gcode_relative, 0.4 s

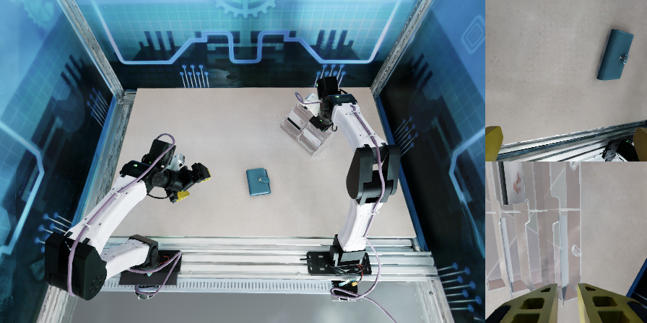R 474 -293 147, 45 -19 -87, 56 -70 45, 14. L 214 156 139, 21 -53 -82, 32 -76 57, 93. Camera -159 -6 953, 50 1 -87, 1 -100 -1

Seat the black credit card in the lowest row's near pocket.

T1 G91 G1 X5.6 Y2.9 Z-17.5 A-5.1 B-3.9 C0.5 S14.0
T2 G91 G1 X0.0 Y0.0 Z0.0 A0.0 B0.0 C0.0 S93.4
